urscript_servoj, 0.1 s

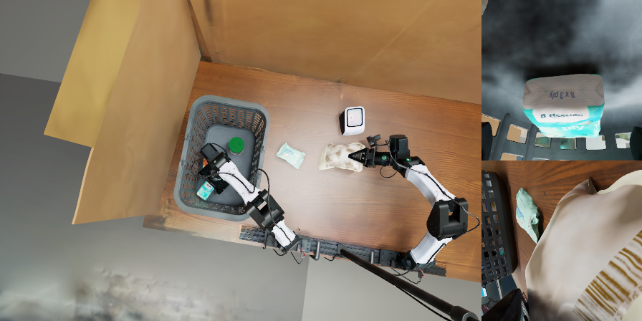R joints 18 125 81 -22 -56 30, 401 26 78, -2 86 -51, -2 -51 -86, 49. L joints 52 123 93 -60 -32 84, 183 620 73, -42 34 -84, -54 -84 -7, 80. Camera 129 475 1315, 14 2 -99, 16 -99 0
servoj([0.3080, 2.1854, 1.4211, -0.3888, -0.9767, 0.5165]) # right
rq_move(128) # right
servoj([0.9099, 2.1506, 1.6261, -1.0503, -0.5658, 1.4697]) # left
rq_move(49) # left

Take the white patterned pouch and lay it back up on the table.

servoj([0.3067, 2.2010, 1.4165, -0.3690, -0.9754, 0.5146]) # right
rq_move(124) # right
servoj([0.9305, 2.1734, 1.5850, -0.9910, -0.5660, 1.4907]) # left
rq_move(51) # left
